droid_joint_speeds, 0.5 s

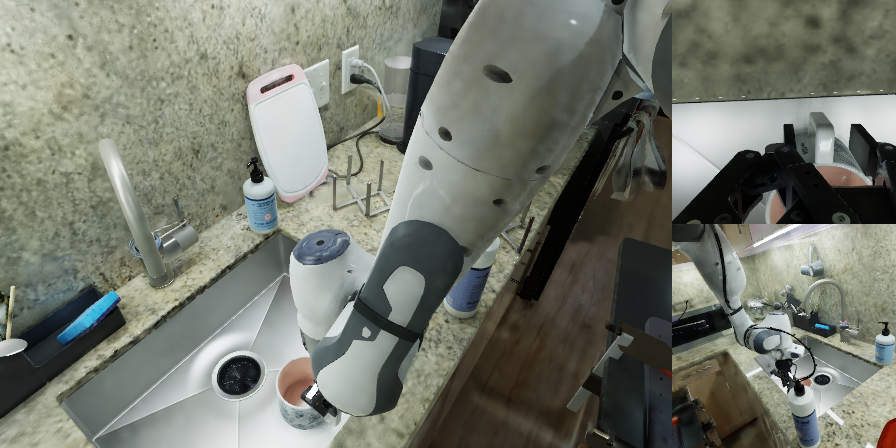R joints 14 58 -3 -109 11 162 11, 531 97 112, -10 0 -100, 18 98 -2, 45. Camera 369 401 795, 37 -66 -65, -87 -49 0

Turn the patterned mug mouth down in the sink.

[0.01, 0.09, 0.01, 0.03, 0.00, 0.09, 0.00, 0.49]
